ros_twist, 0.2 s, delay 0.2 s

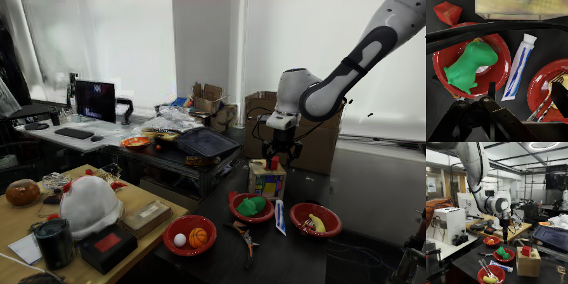R 612 -54 220, 7 -2 -100, -65 -76 -3, 67. Camera 247 611 586, 69 -63 -35, -67 -74 0

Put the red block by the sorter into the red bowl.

twist: {linear: {x: 0.189, y: 0.081, z: -0.154}, angular: {x: -0.17, y: -0.20, z: 0.20}}
gripper: {position: 0.067}
